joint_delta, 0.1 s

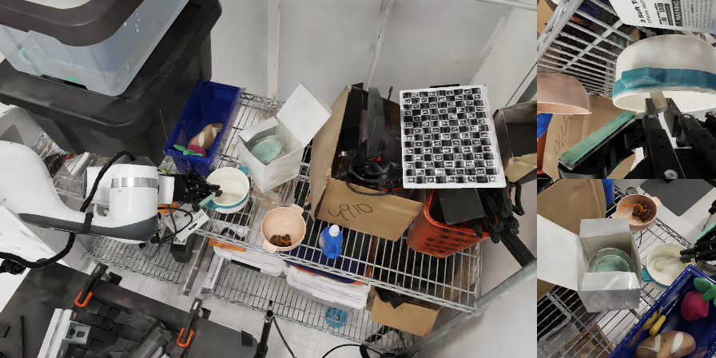R joints 60 68 -57 -114 -66 178 146, 652 -22 76, 56 -58 -59, 71 70 -2, 15. Camera 158 -366 1038, 51 20 -84, 37 -93 1

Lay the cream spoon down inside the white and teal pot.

R487516504528510501508485
